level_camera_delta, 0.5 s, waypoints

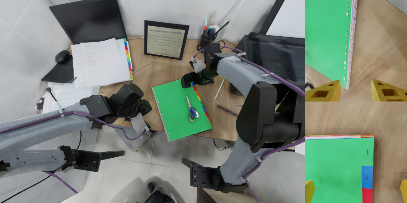R 179 598 320, -24 95 18, 95 20 25, 92. L -59 537 154, 47 86 21, -78 52 -35, 29. Camera 628, -5 94 35, 100 5 0

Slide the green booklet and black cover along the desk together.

R497501503502500502501 L500500500500500500501
